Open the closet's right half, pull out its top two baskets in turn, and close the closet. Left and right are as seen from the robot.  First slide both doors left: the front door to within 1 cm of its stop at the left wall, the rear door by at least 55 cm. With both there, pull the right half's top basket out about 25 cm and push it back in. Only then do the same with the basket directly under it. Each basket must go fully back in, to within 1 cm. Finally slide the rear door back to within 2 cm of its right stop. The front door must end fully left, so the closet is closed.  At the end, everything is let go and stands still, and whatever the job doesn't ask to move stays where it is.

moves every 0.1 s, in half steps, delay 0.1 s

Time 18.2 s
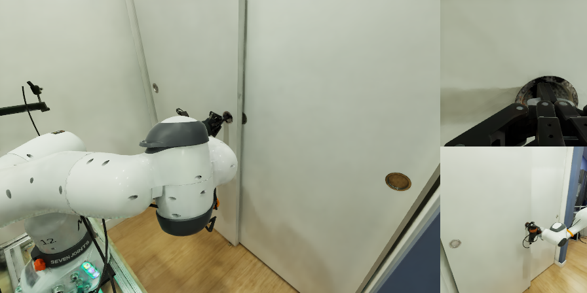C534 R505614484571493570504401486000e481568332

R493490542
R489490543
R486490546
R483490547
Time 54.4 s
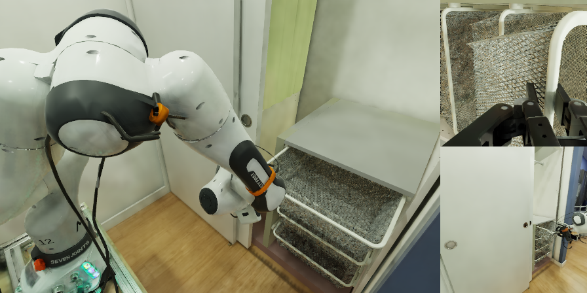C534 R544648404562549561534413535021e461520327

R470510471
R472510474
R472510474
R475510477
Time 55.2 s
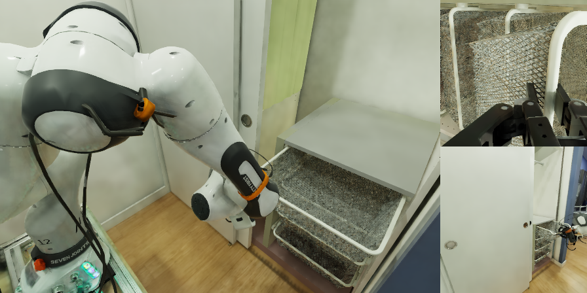C534 R540648400562549561534413535021e458518325

R485510488
R486510490
R488510491
R488510491
R488510491
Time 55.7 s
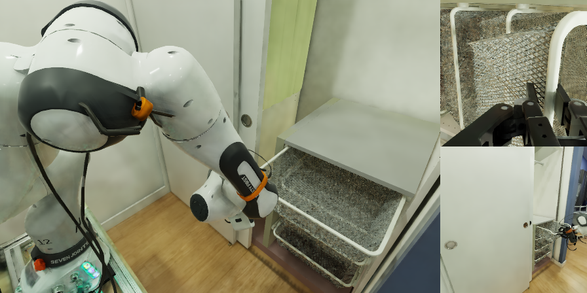C534 R539648399562549561534413535021e458517325

R489510493
R491510494
R495510497
R496510499
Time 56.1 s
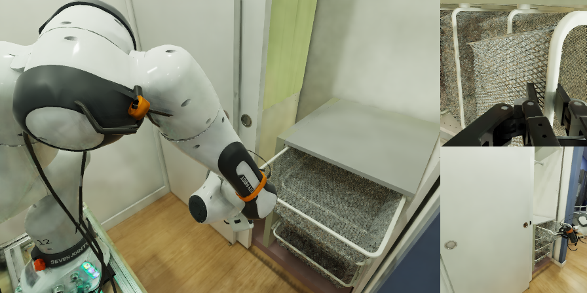C534 R539648399562549561534413535021e457517325

R496510499
R496510499
R496510499
R496510499
R496510499
R496510499
R496510499
R496510499
R499510502
R503510505
R511510513
R519508522
R532508535
R545508547
R565506567
R580506581
R593504595
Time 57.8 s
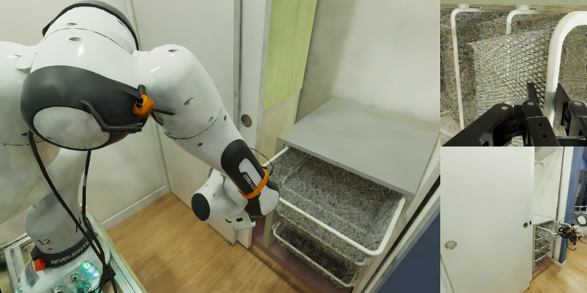C534 R541648401562549561535413535021e458518327

R601504603
R588504590
R589504592
R591502593
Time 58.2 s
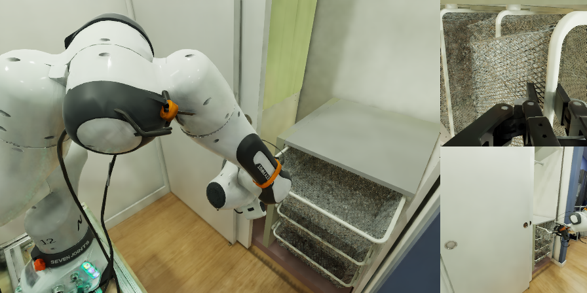C534 R551648411561550561535413536021e464523331

R587502587
R593502593
R596500598
R583500584
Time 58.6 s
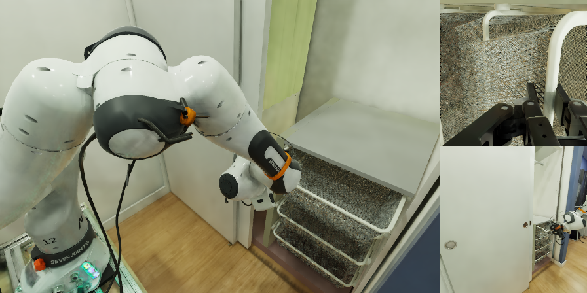C534 R558648418561550562535413536021e468528335

R583500584
R583500584
R585498587
R587498587
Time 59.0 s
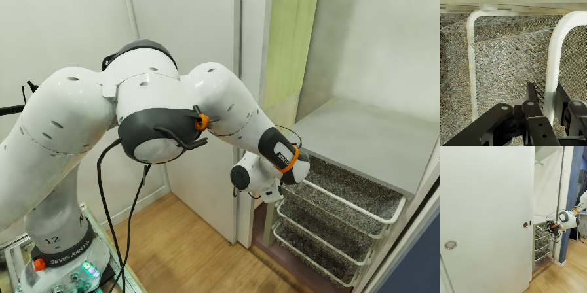C534 R566648426561550562535414536021e471534340

R582498582
R576498578
R570498570
R565498565
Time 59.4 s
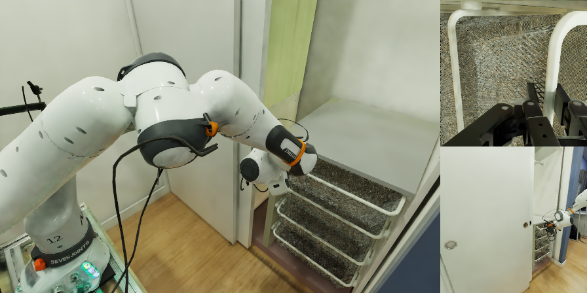C534 R573648433561550561536414536020e474540345

R559498559
R554498554
R547498548
R543498542
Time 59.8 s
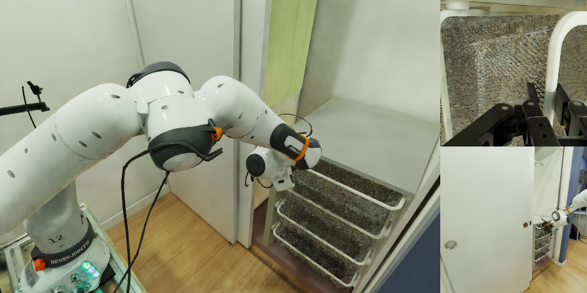C534 R578648438561550561536414536020e476545349

R539498539
R536498536
R536498536
R536498536
